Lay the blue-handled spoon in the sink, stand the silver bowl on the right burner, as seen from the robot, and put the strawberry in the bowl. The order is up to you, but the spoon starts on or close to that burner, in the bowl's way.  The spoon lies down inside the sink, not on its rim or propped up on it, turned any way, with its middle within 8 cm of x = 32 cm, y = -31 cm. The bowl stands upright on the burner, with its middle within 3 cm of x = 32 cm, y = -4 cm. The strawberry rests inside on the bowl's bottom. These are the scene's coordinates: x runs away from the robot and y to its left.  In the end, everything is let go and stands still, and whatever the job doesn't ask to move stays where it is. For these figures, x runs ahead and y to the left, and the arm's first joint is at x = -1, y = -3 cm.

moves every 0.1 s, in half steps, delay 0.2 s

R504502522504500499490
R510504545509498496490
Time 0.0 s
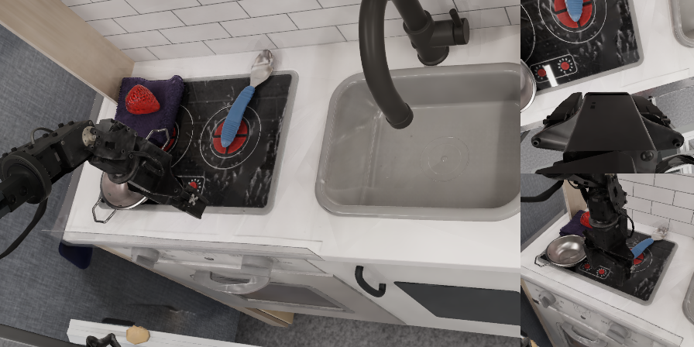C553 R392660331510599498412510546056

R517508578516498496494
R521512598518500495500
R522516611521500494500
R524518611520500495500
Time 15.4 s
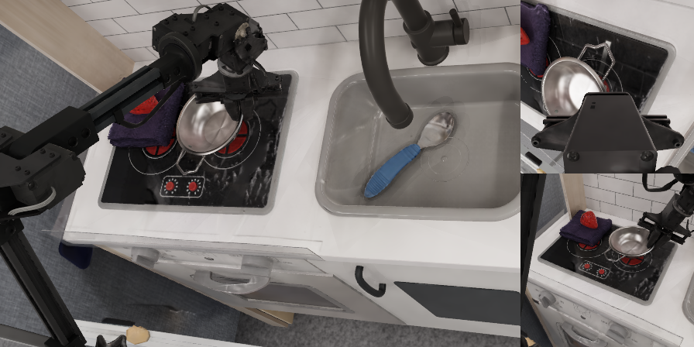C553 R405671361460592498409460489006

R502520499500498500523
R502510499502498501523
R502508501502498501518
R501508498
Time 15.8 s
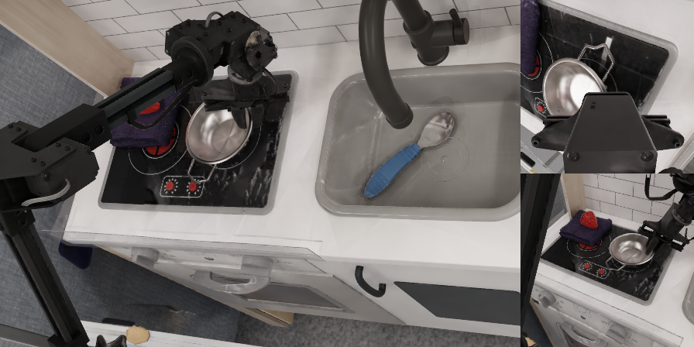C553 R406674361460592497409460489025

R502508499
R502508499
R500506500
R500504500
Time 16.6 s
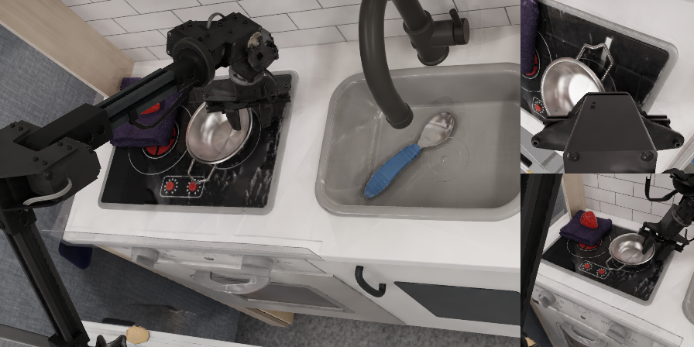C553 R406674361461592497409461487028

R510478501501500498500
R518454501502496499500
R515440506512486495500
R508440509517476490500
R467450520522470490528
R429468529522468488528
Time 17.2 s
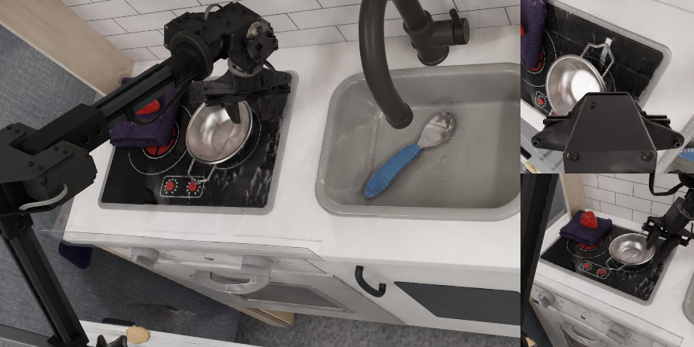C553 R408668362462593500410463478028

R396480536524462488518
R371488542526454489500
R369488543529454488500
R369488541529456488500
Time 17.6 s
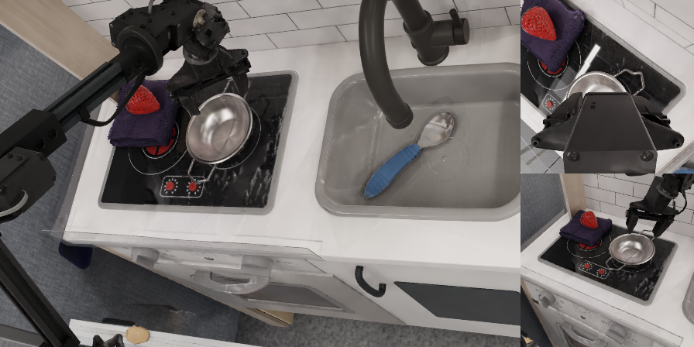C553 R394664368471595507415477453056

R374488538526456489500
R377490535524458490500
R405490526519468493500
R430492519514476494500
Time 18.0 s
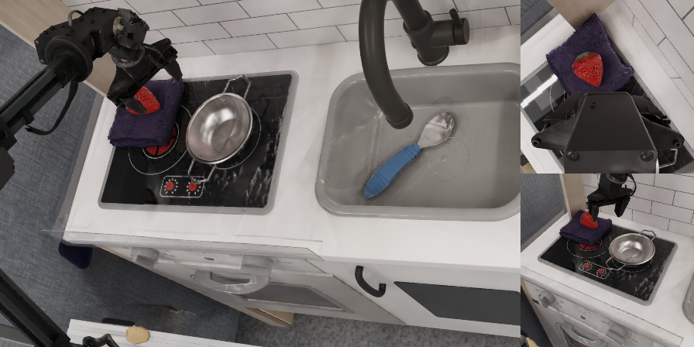C553 R371663376474595517430494429056

R464496508507488496500
R486496504504494499500
R496496501
R496496499
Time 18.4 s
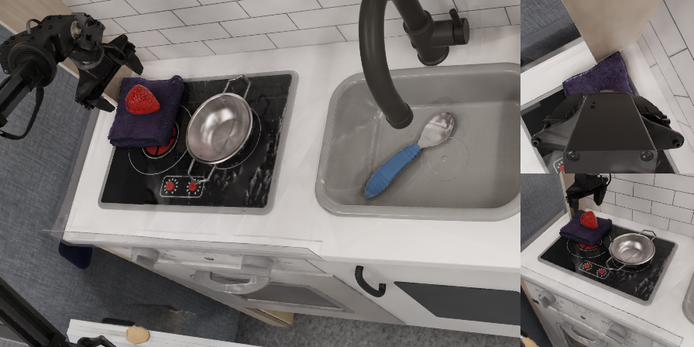C553 R363661379475594522437501423056

R496494501
R496496501
hold
R496498499
R496498499
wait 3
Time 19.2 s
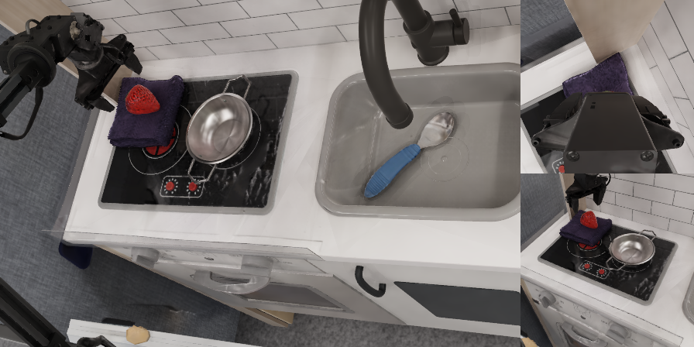C553 R363661379475594522437501422056

hold
R500520500
R500542500
R501550498
R502558494
R497544495
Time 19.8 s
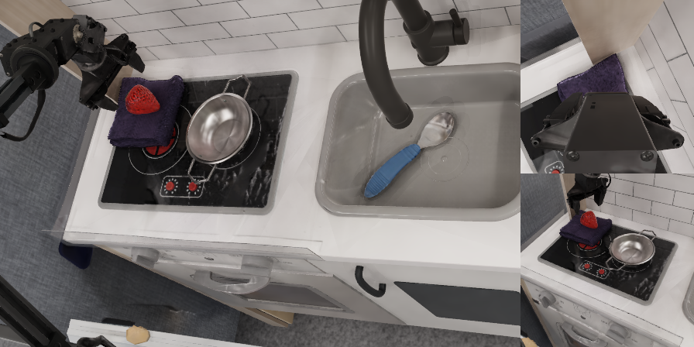C553 R364666380476594524438504421056

R496530499
R499516498498502501460
R499508498498502501460
R499504498498502501460
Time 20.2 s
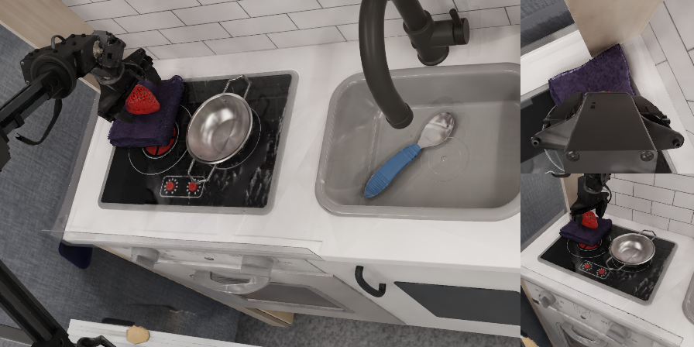C553 R364672380476594523438504421044

R498502499499502502463
R499504498499502502464
R498504499499502502464
R498480499
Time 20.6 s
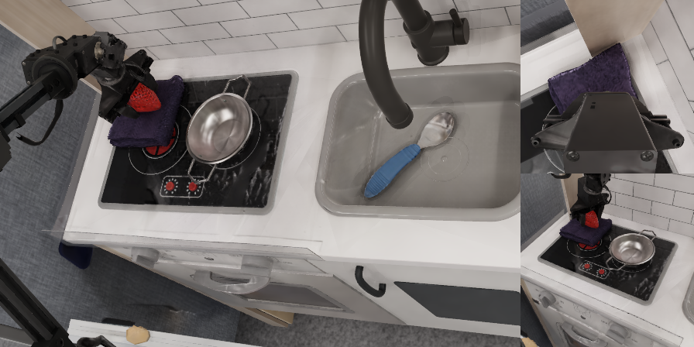C553 R364672380476594523438504421037

R498452499
R500444500
R501442504
R501460504
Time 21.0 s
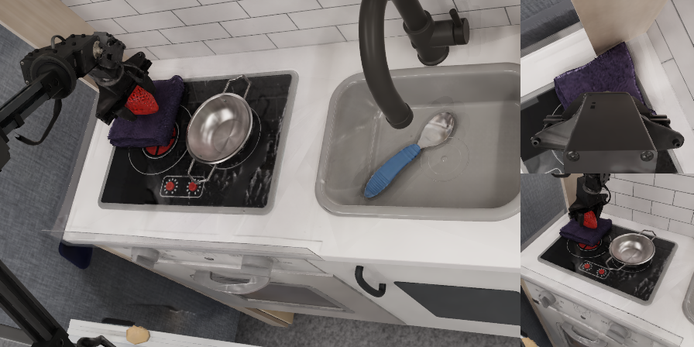C553 R363668379474595520438500421037

R503482503
R504492501
R504494499
R504494499
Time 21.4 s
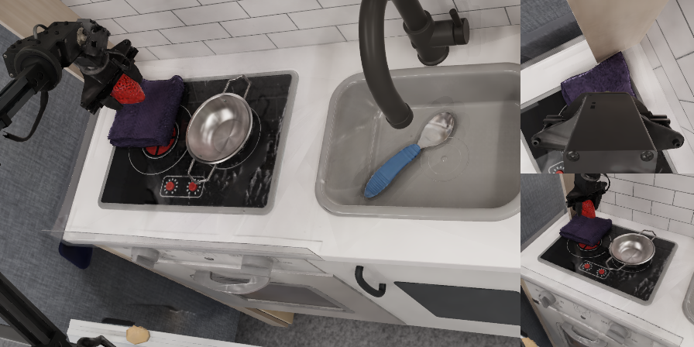C553 R363664379474594522438501422037

R504494501
R502496501
hold
hold
hold
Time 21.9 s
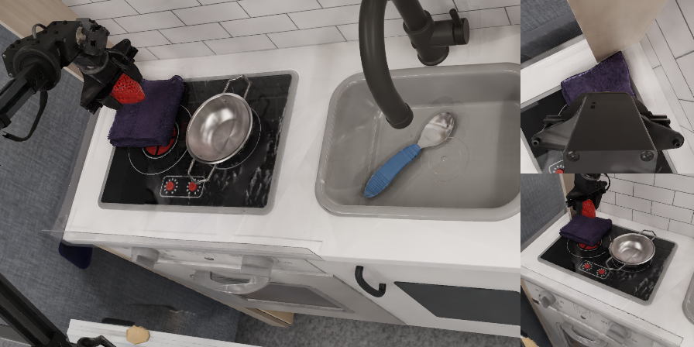C553 R363664379475594522438501422037

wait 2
R522500488498506499490
R542500477500512500490
R570500460500522500490
R600502450500534500490
R614500446502538501490
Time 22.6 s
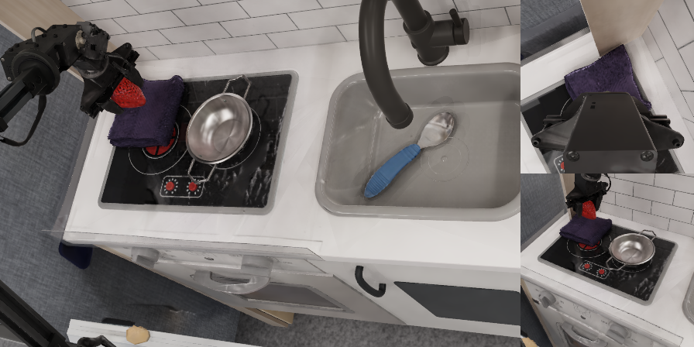C553 R368663374476595521434501425037

R614500444502536501490
R595508453502532501490
R578516462502530501490
R544534479502526501490
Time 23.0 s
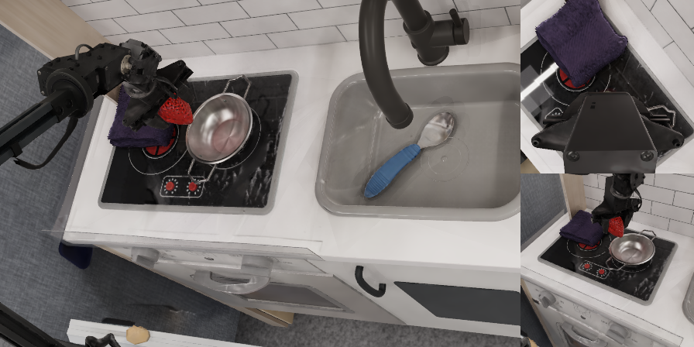C553 R389664364483595526419502442037

R520548489501522502490
R506548495499514504490
R504544495498506501490
R503536497
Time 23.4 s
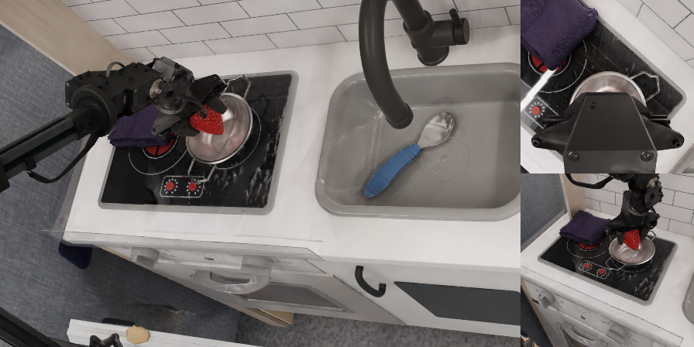C553 R394669362487594531412504453037

R501530496
R501520496499502502514
R501514496499502502512
R501508496499502502510
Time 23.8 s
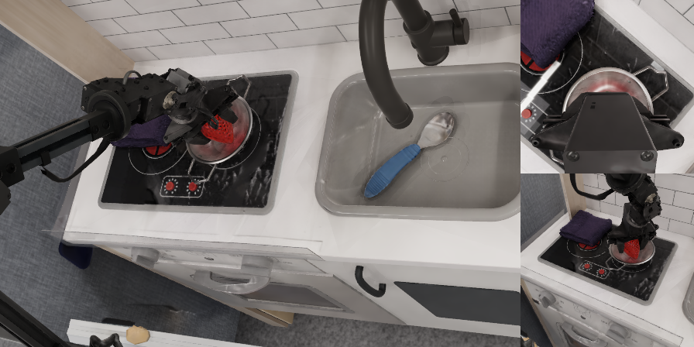C553 R394674362488594530412504453038

R503508497
R501508496
R501508496
R502506499
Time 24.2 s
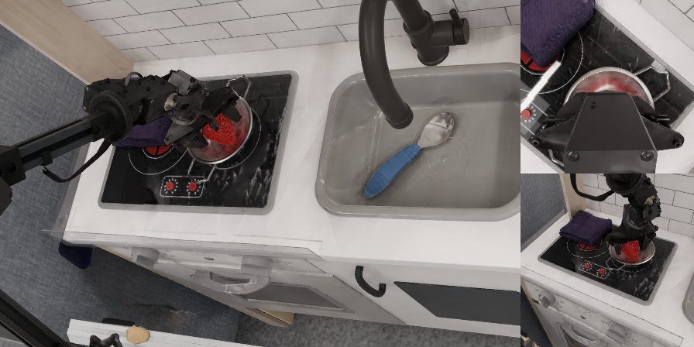C553 R394674362487594530412503453048

hold
hold
hold
hold
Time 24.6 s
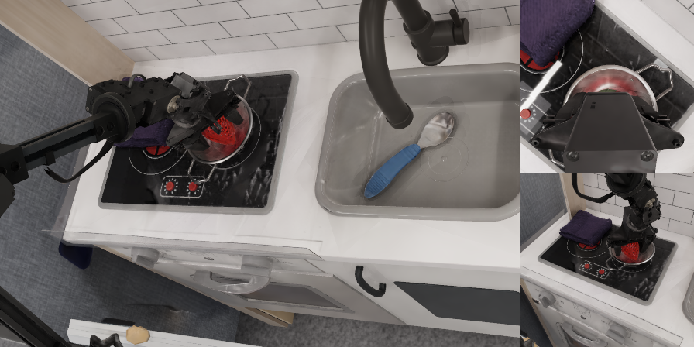C553 R394675362487594530411503454048

R500476500
R500452500
R496428493
R494412484
R483412466503500497509
R474420445502500499509
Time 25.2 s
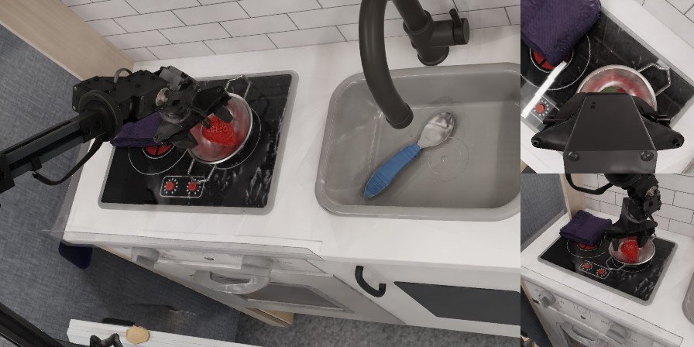C553 R393665360485595529411500454048

R475440449501498498505
R483456464
R491478481
R494492492
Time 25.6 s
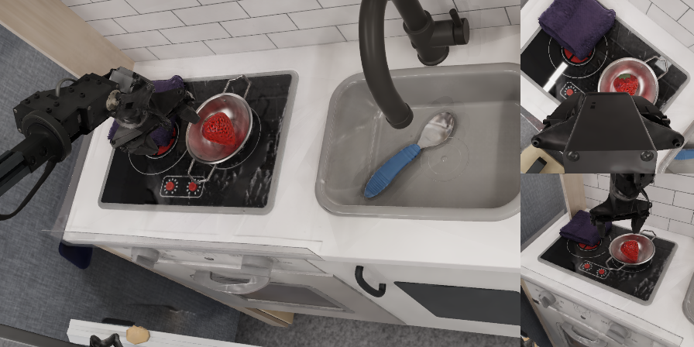C553 R390653351486594531410501455056

R497498497
R497498497
R497498497
R497498497
R496498499
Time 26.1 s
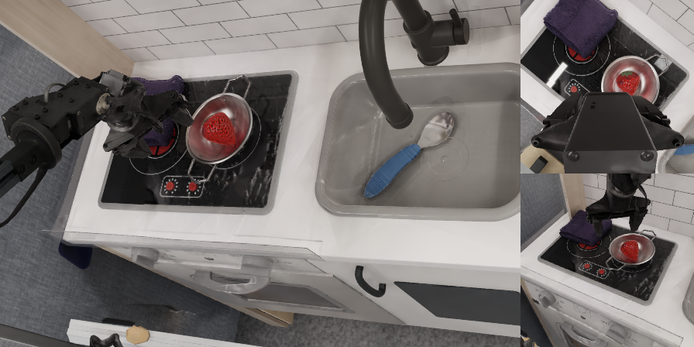C553 R390652350486594531410502455056

hold
hold
hold
hold
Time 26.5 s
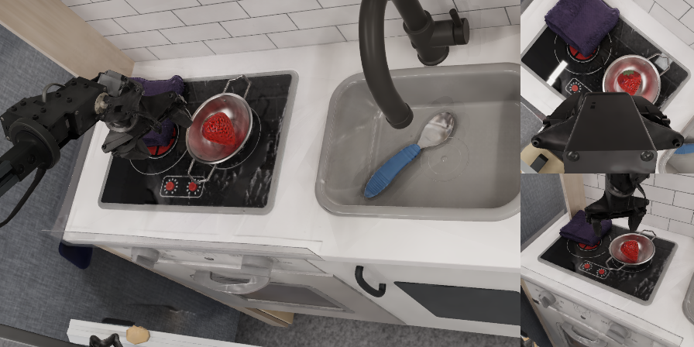C553 R389652350486594530411502455056

hold
hold
hold
hold
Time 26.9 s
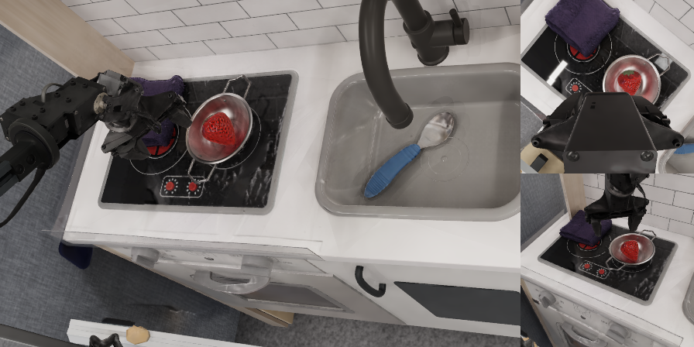C553 R389652350487594530411502455056

hold
hold
hold
hold
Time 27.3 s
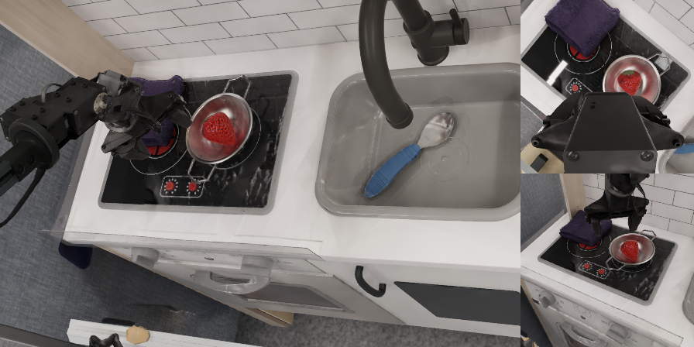C553 R389652350487594530411502455056

hold
hold
hold
hold
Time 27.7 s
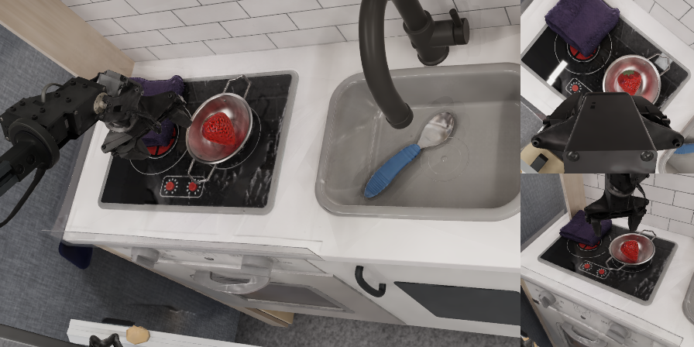C553 R389652350487594530411502455056

done
